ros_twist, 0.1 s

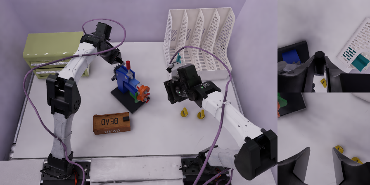R 284 -177 155, 55 26 -80, 43 -90 0, 46. L 502 79 153, 48 -24 -85, 58 -64 50, 19. Camera -165 16 952, 51 -4 -86, -4 -100 2

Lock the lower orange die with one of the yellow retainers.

right_twist: {linear: {x: 0.031, y: -0.107, z: -0.044}, angular: {x: -0.38, y: 1.07, z: -0.40}}
right_gripper: {position: 0.045}
left_twist: {linear: {x: 0.000, y: 0.000, z: 0.000}, angular: {x: 0.00, y: 0.00, z: 0.00}}
left_gripper: {position: 0.000}
